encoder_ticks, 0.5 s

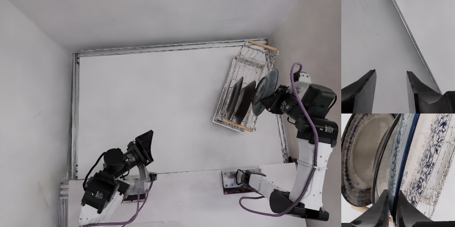R joints -15 82 92 -60 -18 6, 346 -334 318, 67 13 -73, -13 -95 -29, 7. L joints -28 49 59 -44 28 108, 234 135 324, 43 -74 -51, -27 43 -86, 31. Camera 194 55 1031, 17 -1 -98, -7 -100 0
1877,2980,3097,1367,1842,2118,7,1734,2607,2717,1553,2363,3276,31

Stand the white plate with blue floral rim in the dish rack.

1893,2949,2970,1446,1866,2121,0,1734,2607,2717,1553,2363,3276,31
